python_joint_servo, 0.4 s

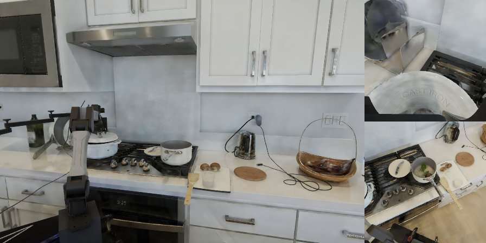R joints 72 122 110 -15 1 -3, 198 578 191, 30 85 -44, 95 -31 4, 54. Camera -25 -814 497, 54 83 -17, 84 -54 1
arm.servo_j([1.250, 2.132, 1.927, -0.255, 0.017, -0.044])
arm.gripper.move(0.054)

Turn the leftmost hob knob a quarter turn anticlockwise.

arm.servo_j([1.248, 2.130, 1.941, -0.313, 0.000, -0.006])
arm.gripper.move(0.056)
